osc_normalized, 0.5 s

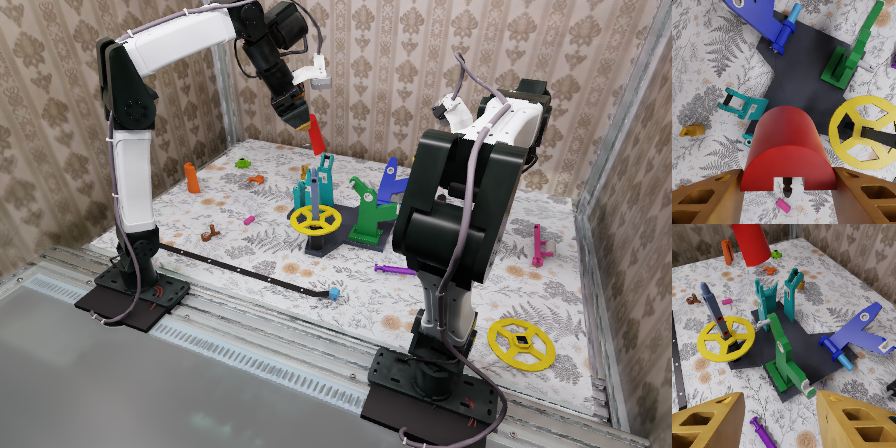R 270 -205 276, 42 79 -45, 89 -46 1, 39. L 343 80 284, 31 -35 -88, -85 -51 -10, 47. Camera -405 -304 598, 76 31 -58, 38 -92 0

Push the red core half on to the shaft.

[0.000, 0.000, 0.000, 0.000, 0.000, 0.000, 0.15, -0.203, -0.314, -0.167, 0.079, 0.164, -0.159, 0.96]
